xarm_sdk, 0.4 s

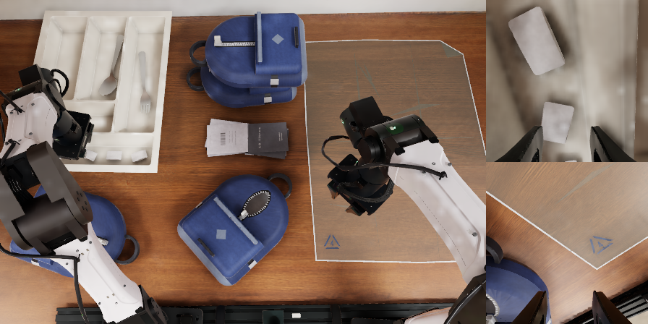R 249 -119 129, -15 14 -98, -69 -72 0, 31. L 372 454 35, 3 3 -100, 99 -13 2, 32. Camera 59 55 896, 32 3 -95, 5 -100 -2
right.set_servo_cartesian([249.3, -119.5, 129.1, 179.8, 11.9, -44.0])
right.set_gripper_position(284)
left.set_servo_cartesian([371.5, 454.2, 35.3, 178.8, -2.2, 82.5])
left.set_gripper_position(290)

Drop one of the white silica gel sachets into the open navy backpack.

right.set_servo_cartesian([249.3, -119.5, 128.9, 179.7, 12.0, -44.0])
right.set_gripper_position(290)
left.set_servo_cartesian([362.5, 452.6, 17.6, 180.6, -2.0, 83.6])
left.set_gripper_position(293)
